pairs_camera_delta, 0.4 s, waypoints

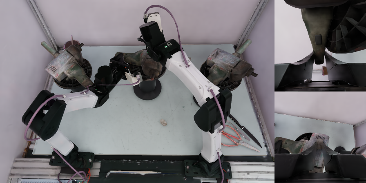R 82 -203 892, 6 -48 88, 98 -14 -14, 24. L -69 -156 955, 53 -70 48, 15 63 76, 39. Camera 967, -4 -52 -85

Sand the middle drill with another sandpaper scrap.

R: position x=-5 y=+28 z=-4 rotation rx=-0.1 ry=+0.7 rz=-2.2 grip=-24 | L: position x=+0 y=+0 z=+0 rotation rx=+0.1 ry=-0.1 rz=+0.0 grip=-39
